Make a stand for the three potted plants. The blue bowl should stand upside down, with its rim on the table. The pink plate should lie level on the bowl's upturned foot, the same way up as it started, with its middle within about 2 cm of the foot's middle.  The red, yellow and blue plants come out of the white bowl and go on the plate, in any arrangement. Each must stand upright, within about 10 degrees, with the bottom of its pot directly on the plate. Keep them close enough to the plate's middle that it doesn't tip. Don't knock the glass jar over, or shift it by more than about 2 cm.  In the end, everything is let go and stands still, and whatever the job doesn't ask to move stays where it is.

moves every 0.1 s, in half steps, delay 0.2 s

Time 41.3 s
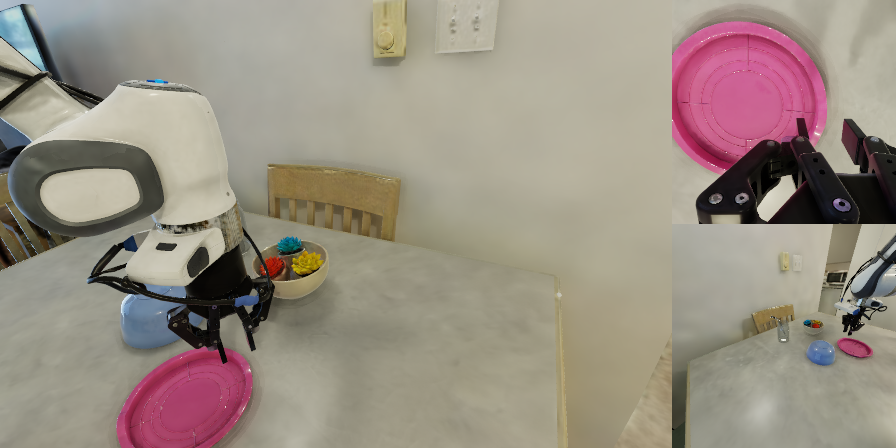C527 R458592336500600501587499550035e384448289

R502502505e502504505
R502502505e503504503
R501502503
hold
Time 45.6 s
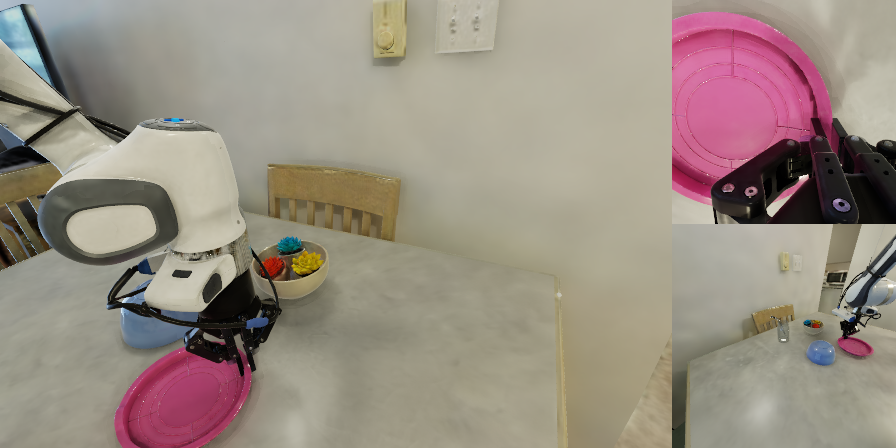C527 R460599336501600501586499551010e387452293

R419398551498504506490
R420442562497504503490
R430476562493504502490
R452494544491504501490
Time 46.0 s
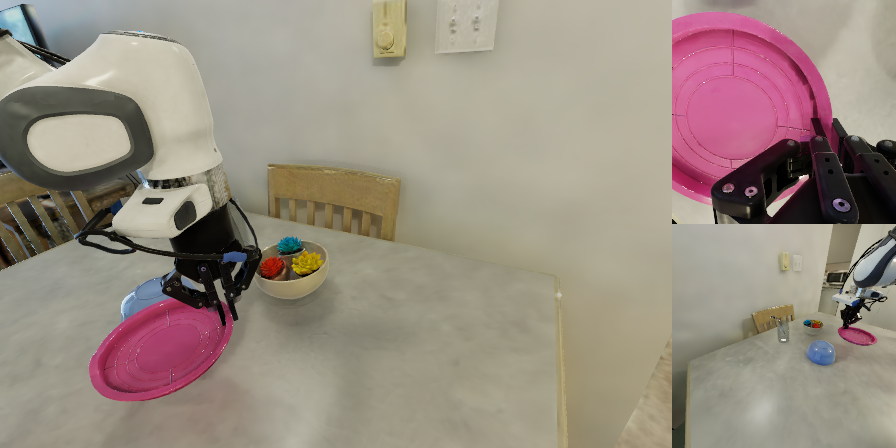C527 R454580344500600503585498552010e381444284

R460498549491504501490
R466500558492504499490
R464500570492504499490
R467500560492504499490
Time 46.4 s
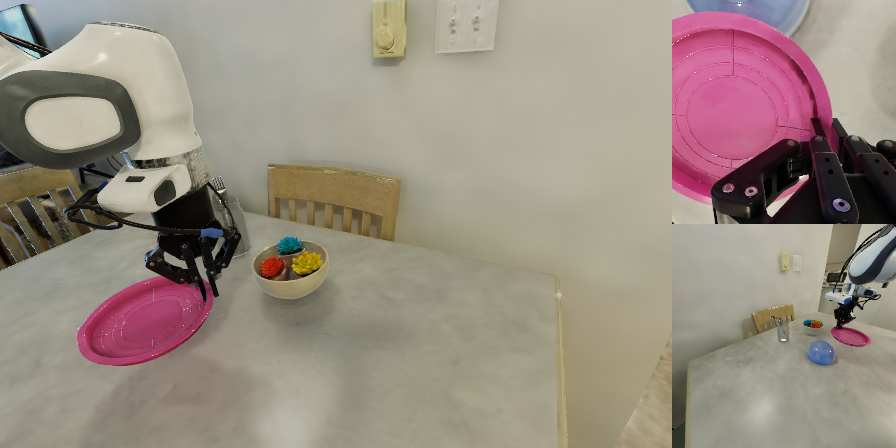C527 R445578353499600504585499552010e377443285

R464504563492504499490
R463506565492506499490
R462506569492506499490
R468506558492506499490
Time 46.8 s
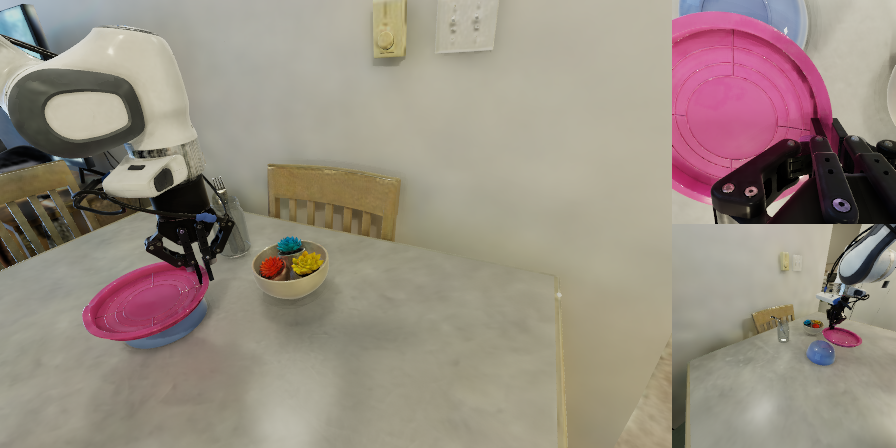C527 R440578364499600503585499553010e375446289

R470508551494506500490
R473508543494506500490
R474506535494506500490
R476504531494506500490
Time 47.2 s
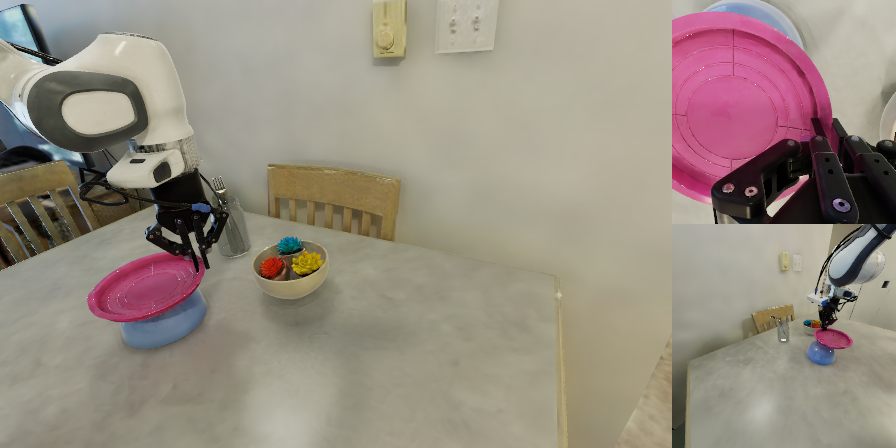C527 R435579373500600502585499553010e374449294

R478504526496506500490
R483502517496506500490
R485504512496506500490
R486506510496506500490
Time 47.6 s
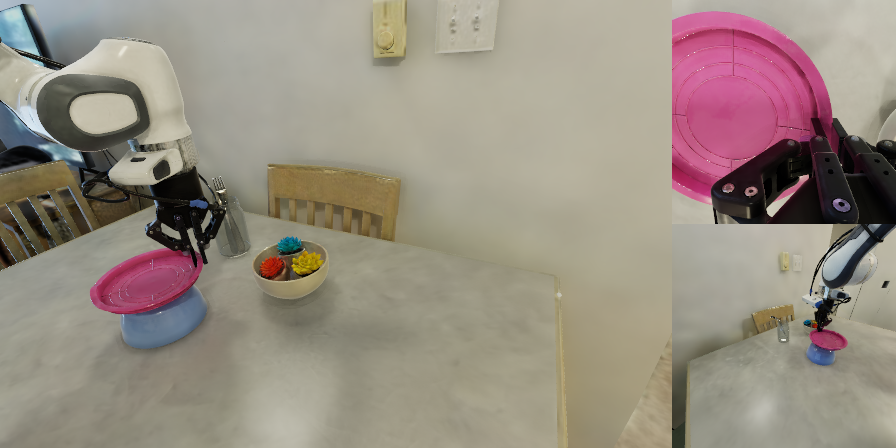C527 R432580379500600502585499553010e373451296

R485508512496508500490
R483508513496508500490
R484508513494506500490
R486506508494506500490
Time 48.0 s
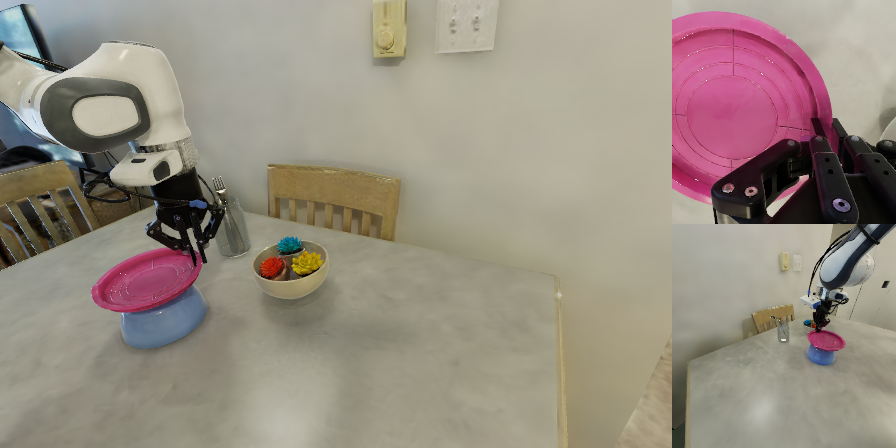C527 R431581381500600502585499553010e373452297

R490504505496506500490
R494502500496506500490
R494498498496506500490
R494498498496506500490
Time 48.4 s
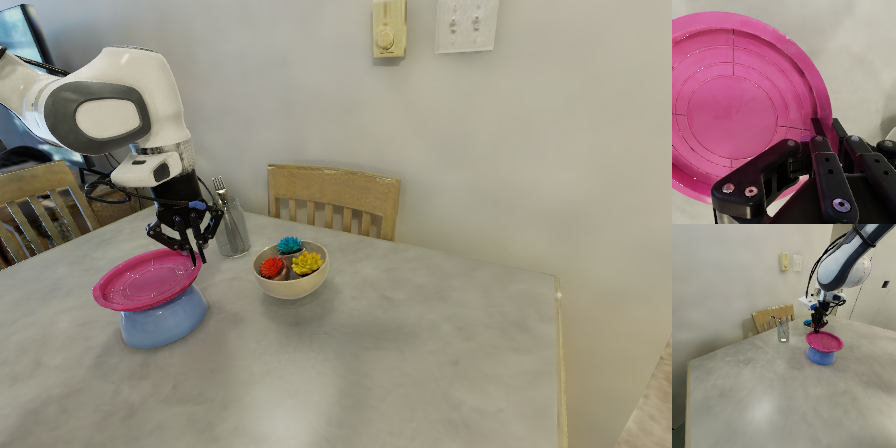C527 R429582382500600502585499553010e372453299

R494498498496506500490
R494498498496504500490
hold
hold
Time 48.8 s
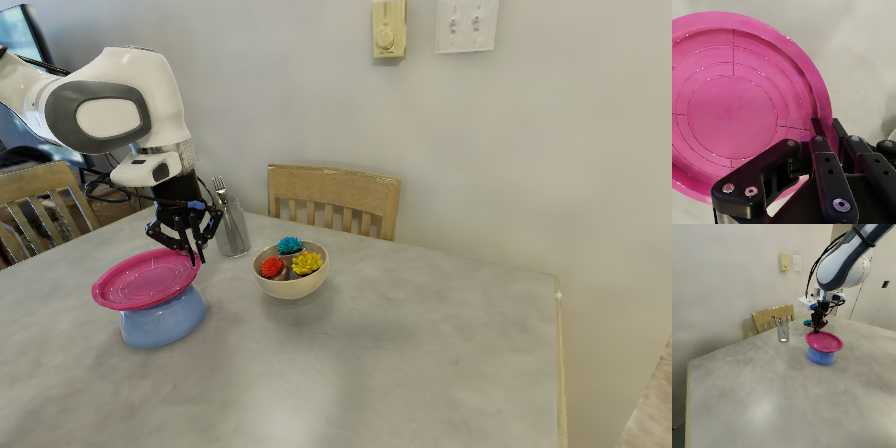C527 R429582382499600501586500551010e372453299

R503500497
R506500496
R503500497
R503500497
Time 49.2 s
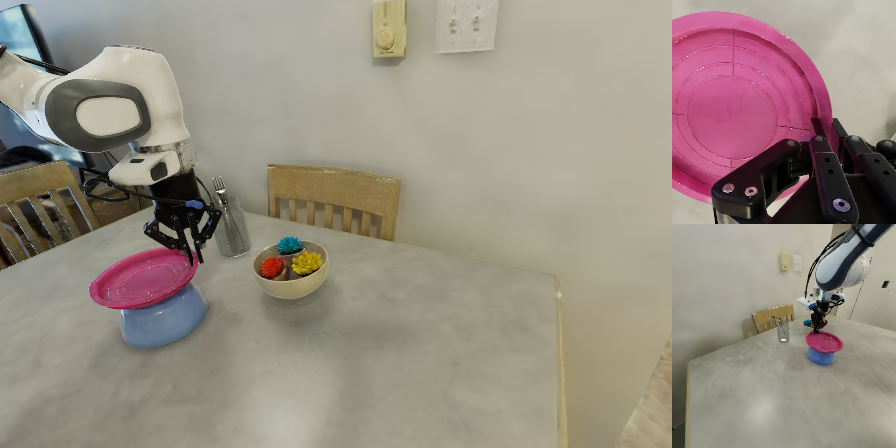C527 R428582382499600500586500551010e372453299

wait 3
R501504498
R501510498
R503516497
R503520497
R504518500
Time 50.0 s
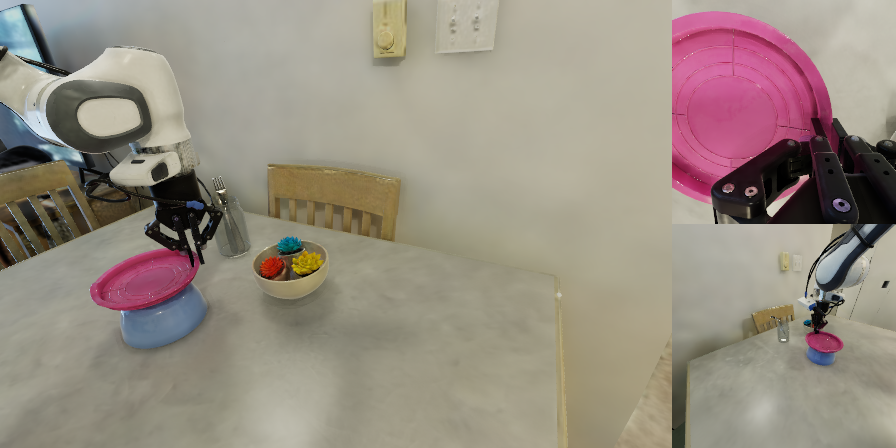C527 R429582382500600500586501550010e372453299

R504516501
R504510506
R504506508
R504504508
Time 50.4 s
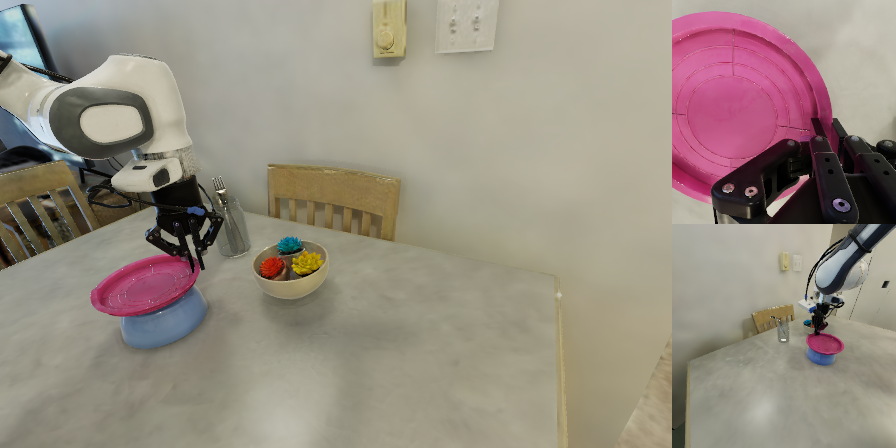C527 R429585381500600498586501550010e372454300

R504502508
R504502508
R502502507
R500502504504500501530
R499502504504500501530
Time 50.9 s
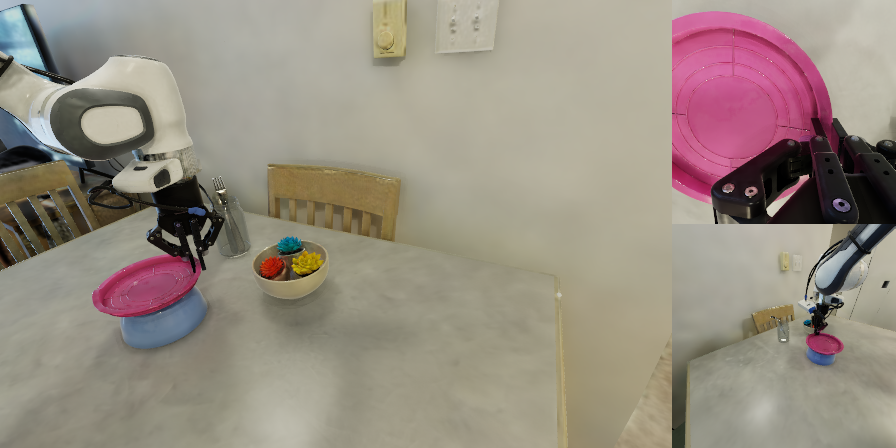C527 R429585381500600499586501550010e372455301

R499504502504500501528
R498504499501500503519
R492470482499500502510
R487436465500502500500
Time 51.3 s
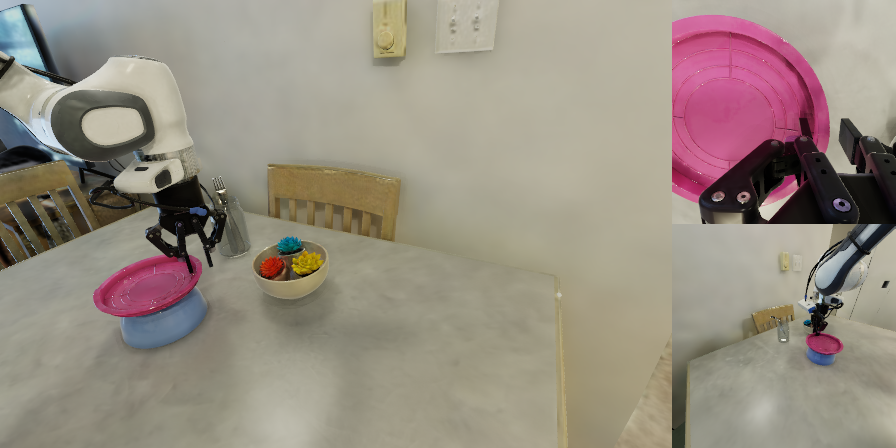C527 R429585382500600500586500550035e372454300

R512432479500510500510
R538434490498518499510
R561448503496526500507
R557466506494524500500
